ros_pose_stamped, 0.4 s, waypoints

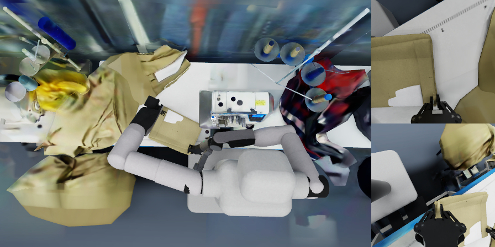R 131 229 33, -15 48 -87, 39 83 39, 11. L 360 411 25, 13 -5 -99, 42 91 0, 9. Camera 79 250 1416, 15 1 -99, 3 -100 0
right_pose: {position: {x: 0.1313, y: 0.2288, z: 0.0328}, orientation: {x: -0.177, y: -0.950, z: -0.229, w: 0.121}}
right_gripper: {position: 0.0113}
left_pose: {position: {x: 0.3602, y: 0.4114, z: 0.0251}, orientation: {x: 0.217, y: 0.974, z: -0.013, w: 0.067}}
left_gripper: {position: 0.0095}

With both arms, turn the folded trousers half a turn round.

right_pose: {position: {x: 0.1264, y: 0.2393, z: 0.0338}, orientation: {x: -0.210, y: -0.938, z: -0.246, w: 0.126}}
right_gripper: {position: 0.0000}
left_pose: {position: {x: 0.3685, y: 0.4034, z: 0.0257}, orientation: {x: 0.254, y: 0.965, z: -0.015, w: 0.066}}
left_gripper: {position: 0.0000}
